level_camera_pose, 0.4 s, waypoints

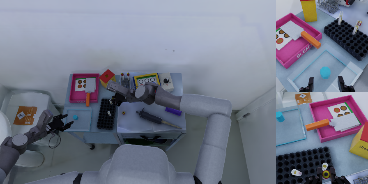R -139 1015 404, -68 70 19, 28 1 96, 15. L -380 1032 291, 58 57 57, 70 0 -72, 47. Camera 1134, 0 92 40, 100 0 0
R465754351432570519528501596015 L405758323558557557570500428047

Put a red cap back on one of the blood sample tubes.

R460757353432570519528501596000 L405758323559557557570500428048
